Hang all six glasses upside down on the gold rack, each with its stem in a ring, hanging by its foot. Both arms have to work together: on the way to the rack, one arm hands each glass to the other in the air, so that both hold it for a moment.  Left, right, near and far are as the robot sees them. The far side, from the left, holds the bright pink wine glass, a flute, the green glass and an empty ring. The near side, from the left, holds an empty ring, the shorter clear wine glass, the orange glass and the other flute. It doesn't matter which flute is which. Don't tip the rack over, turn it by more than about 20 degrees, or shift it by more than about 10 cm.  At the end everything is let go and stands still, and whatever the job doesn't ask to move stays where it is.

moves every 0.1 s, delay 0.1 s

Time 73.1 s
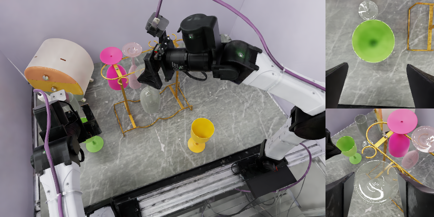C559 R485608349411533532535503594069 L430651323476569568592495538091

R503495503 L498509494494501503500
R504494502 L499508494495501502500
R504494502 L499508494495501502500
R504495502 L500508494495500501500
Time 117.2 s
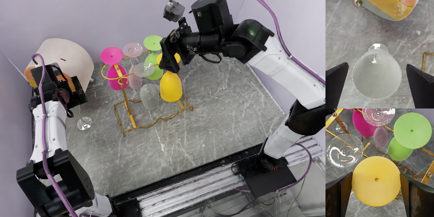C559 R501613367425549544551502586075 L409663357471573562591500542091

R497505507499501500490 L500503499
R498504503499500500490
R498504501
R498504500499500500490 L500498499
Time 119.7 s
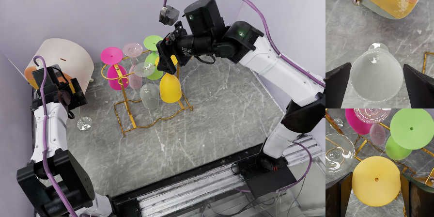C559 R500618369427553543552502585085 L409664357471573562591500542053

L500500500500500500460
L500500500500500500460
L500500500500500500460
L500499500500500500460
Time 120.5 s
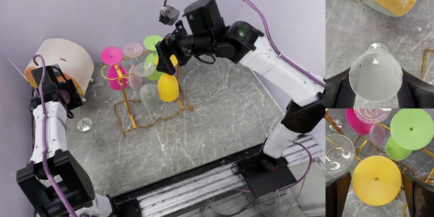C559 R500617369427552543552502585083 L409659356472574561591500542052

R521458486504501511508 L520457480504500492490
R522460485502502513508 L527460475504500488490
R516473489500502510506 L523470482505500488490
R512484492496503510500 L525472483506500486490
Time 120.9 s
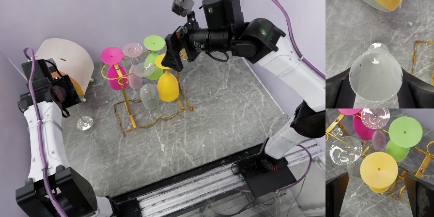C559 R506605365422542546553505585091 L415648349477574563591494540052

R509490495493504511500 L526474482506499484490
R507496497493503509500 L523478485506499486490
R508492496492504512500 L527473483507499485490
R508487493492504515500 L530471483509499483490
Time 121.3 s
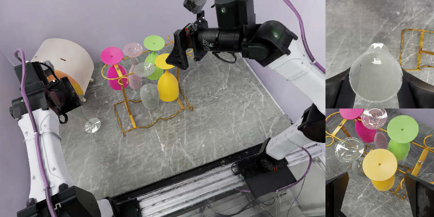C559 R509604364422539549557513581091 L422644343485574565590483540052

R506488493493503514500 L527475485508499484490
R507488493491503516500 L529475484508499482490
R506488493490503517500 L532476482508499481490
R504493494490503515500 L529481485507500482490
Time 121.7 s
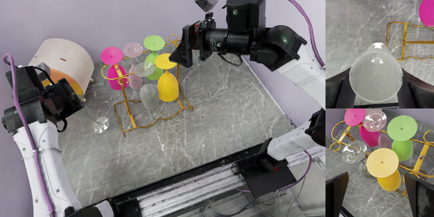C559 R512602363420532551559527576091 L429637336493571570586469540052

R504492494489503516500 L532480483508500480490
R504491493488504518500 L535481482508500478490
R504494495489503515500 L531486486506500480490
R505493494488504517500 L535488484505501478490
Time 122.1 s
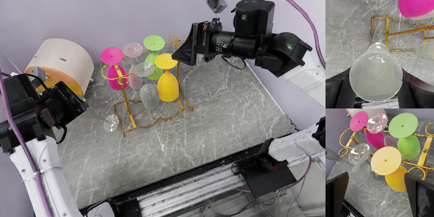C559 R514602362419527552559543569091 L437629330502565576581455537052

R504492494488504518500 L537487484506501476490
R503495495489503516500 L531492487504501478490
R504494495488504517500 L534488486505501477490
R505493496487505519500 L537484487507501476490
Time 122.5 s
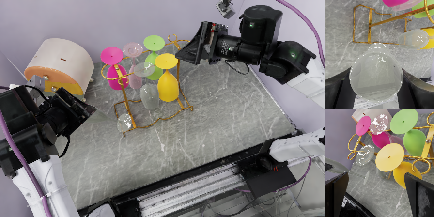C559 R516601361419521554555558560091 L445625324510559580574441534052

R504495496489503515500 L530489492505501478490
R505495497488504517500 L533486492506501476490
R506494498487505519500 L535483493507501475490
R507499497484507521500 L538481496509500472490
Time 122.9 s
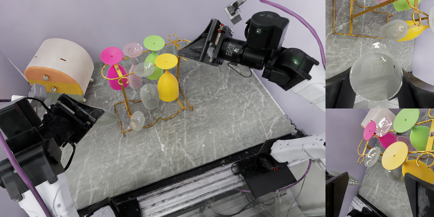C559 R517601359419516556548572550091 L454621319519552584562428531052

R508499497483507522500 L540475499512500472490
R508495498483508523500 L541470506514499472490
R508495499483509523500 L539468513515499471490
R508496500482509523500 L534468519514496471490
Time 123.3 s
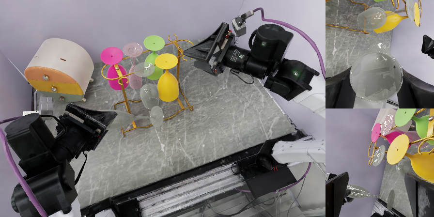C559 R520602358420510560535588533091 L467616314530537588544413521052

R508497500482509523500 L526468524514493472490
R505497500487507517500 L513471524511492479490
R503497499488506515500 L508471526511490480490
R502498499490505514500 L506473526510490482490
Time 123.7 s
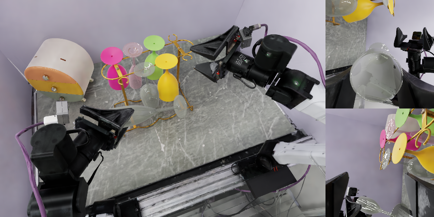C559 R523601358425505566521596517091 L477611316535522591526404513052

R502501499490504513500 L508475524510490483490
R502502499492503510500 L508478520509493486490
R502500499493503508500 L503477520509492488490
R501500498494502507500 L501479519509492489490
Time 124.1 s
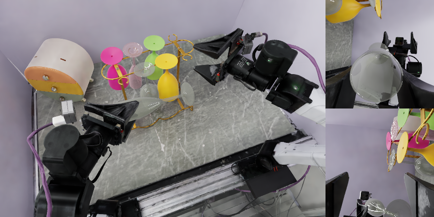C559 R524601358427503568511599508091 L481608319534514593515402510052

R501503498495502506500 L503481517508493490490
R500504498495502506500 L505483515508495490490
R500505498495502505500 L504483515507495490490
R500503498496502505500 L504482515508495490490
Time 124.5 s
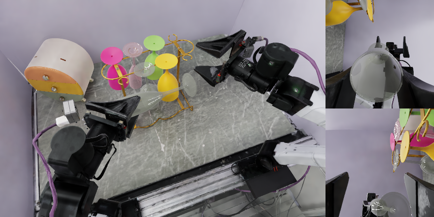C559 R525601357429502570505600503091 L482606321531509595509401506052

R500503499496502504500 L504483514507496491490
R500503499497501503500 L503484512507496492490
R499503499 L501487511505497494490
R498504499 L500489511504497495490
